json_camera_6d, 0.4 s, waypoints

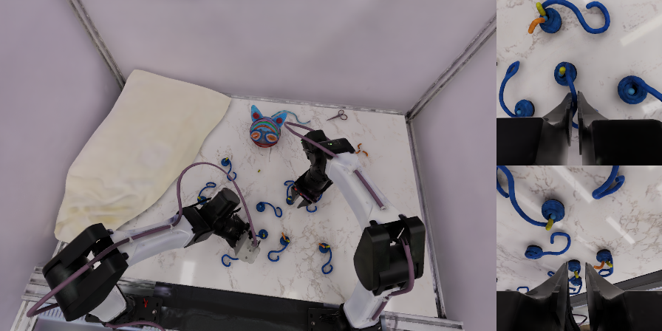R 152 107 810, -5 48 88, 67 67 -33, 19. L 12 209 817, 75 44 50, -51 86 0, 5. Camera 864, 1 -44 -90
{"right": {"position": [0.152, 0.107, 0.810], "rotation": [0.743, -0.567, 0.357, 0.667, 0.670, -0.325], "gripper": 0.019}, "left": {"position": [0.012, 0.209, 0.817], "rotation": [0.431, 0.251, -0.867, -0.509, 0.861, -0.003], "gripper": 0.005}}

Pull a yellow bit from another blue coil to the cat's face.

{"right": {"position": [0.067, 0.183, 0.788], "rotation": [0.759, -0.494, 0.423, 0.641, 0.682, -0.352], "gripper": 0.020}, "left": {"position": [0.011, 0.210, 0.817], "rotation": [0.431, 0.252, -0.867, -0.510, 0.860, -0.004], "gripper": 0.000}}
